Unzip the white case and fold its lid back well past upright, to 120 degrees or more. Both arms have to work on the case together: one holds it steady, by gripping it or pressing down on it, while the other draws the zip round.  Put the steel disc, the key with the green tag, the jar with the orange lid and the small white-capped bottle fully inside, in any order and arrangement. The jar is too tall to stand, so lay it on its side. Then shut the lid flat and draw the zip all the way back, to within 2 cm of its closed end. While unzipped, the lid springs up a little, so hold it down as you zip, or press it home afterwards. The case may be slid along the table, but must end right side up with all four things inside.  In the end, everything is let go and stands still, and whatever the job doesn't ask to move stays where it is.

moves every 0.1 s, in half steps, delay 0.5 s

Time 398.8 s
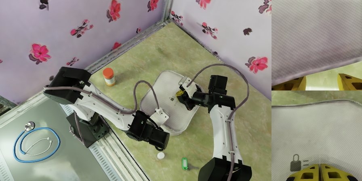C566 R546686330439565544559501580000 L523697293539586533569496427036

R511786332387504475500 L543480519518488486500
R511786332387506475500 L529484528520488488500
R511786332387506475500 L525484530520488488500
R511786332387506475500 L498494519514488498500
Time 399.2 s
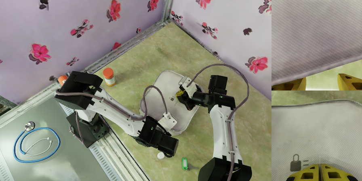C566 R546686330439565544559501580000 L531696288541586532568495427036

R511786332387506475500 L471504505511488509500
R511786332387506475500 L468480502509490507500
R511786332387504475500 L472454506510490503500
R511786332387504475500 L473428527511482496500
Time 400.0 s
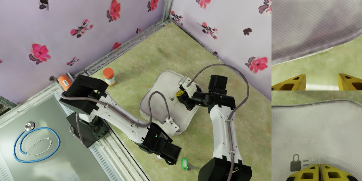C566 R546686330439565544559501580000 L528697283535588532568499427036

R511786332387506475500 L505480532515490494500
R511786332387504475500 L510480529515492491500
R511786332387504475500 L512478527513492490500
R511786332387506475500 L514478527513492490500
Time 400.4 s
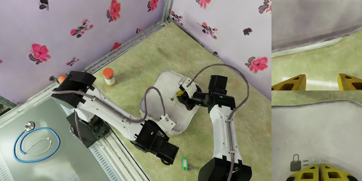C566 R546686330439565544559501580000 L523688285533589533573498432036

R511786332387506475500 L514480524513494490500
R511786332387506475500 L512482520510496490500
R511786332387506475500 L508488516508496493500
R511786332387506475500 L504492511505498497500
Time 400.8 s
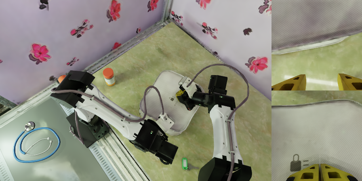C566 R546686330439565544559501580000 L522688286531589534574500433036

R511786332387504475500 L503496505
R511786332387504475500
R511786332387506475500
R511786332387506475500
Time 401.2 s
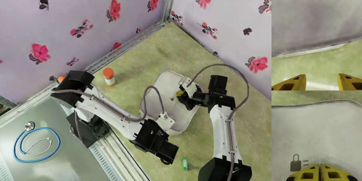C566 R546686330439565544559501580000 L523686287533586538575500434036

R511786332387506475500
R511786332387506475500 L499500502500496500500
R511786332387506475500 L499502504500494500500
R511786332387504475500 L471502520500494500500
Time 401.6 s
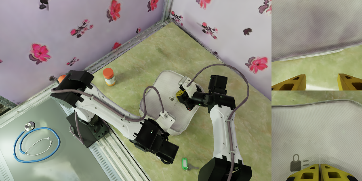C566 R546686330439565544559501580000 L524685288534585540576500435036

R511786332387504475500 L444504535
R511786332387506475500 L413506551500506503500
R511786332387506475500 L398510557502516504500
R511786332387506475500 L407514553502544507500
R511786332387506475500 L420518543503570510500
R511786332387504475500 L441522532499590514500
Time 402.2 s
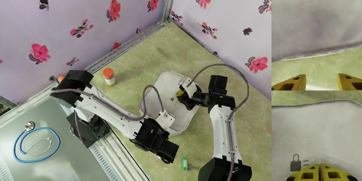C566 R546686330439565544559501580000 L522684290535585540577498436036

R511786332387504475500 L459522519496602518500
R511786332387506475500 L477522510497612513500
R511786332387506475500 L485522503499620507500
R511786332387506475500 L493522499498626506500
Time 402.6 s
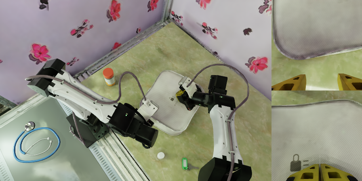C566 R546686330439565544559501580000 L505683302540584537570498429036

R511786332387506475500 L505516497496632505500
R511786332387504475500 L514514498494636498500
R511786332387504475500 L517510501490640490500
R511786332387506475500 L531496512488642480500
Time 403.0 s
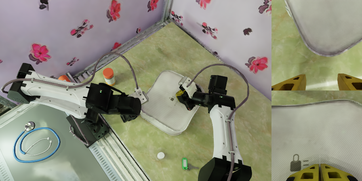C566 R546686330439565544559501580000 L496683312544587522541502409036

R511786332387506475500 L544486525486644473500
R511786332387506475500 L563484543487622472500
R511786332387506475500 L578486557488600470500
R511786332387506475500 L581488556490570471500
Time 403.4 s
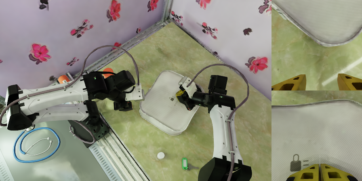C566 R546686330439565544559501580000 L493687319541591503500503400036

R511786332387504475500 L573486543491544473500
R511786332387504475500 L555488524489528478500
R511786332387506475500 L541494510485518483500
R511786332387506475500 L526500490484512488500
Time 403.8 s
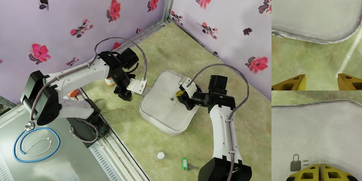C566 R546686330439565544559501580000 L498687332535591478454497411036

R511786332387506475500 L519502479483510489500
R511786332387506475500 L516502474483508489500
R511786332387506475500 L516502474483508489500
R511786332387504475500 L516502474483508489500
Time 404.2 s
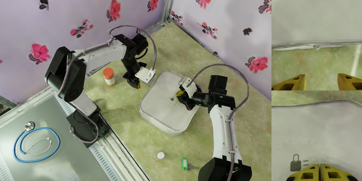C566 R546686330439565544559501580000 L507685342537590476441503420036

R511786332387504475500 L516502474483508489500
R511786332387506475500 L514502476485506490500
R511786332387506475500 L511500480486504492500
R511786332387506475500 L508498483489502494500
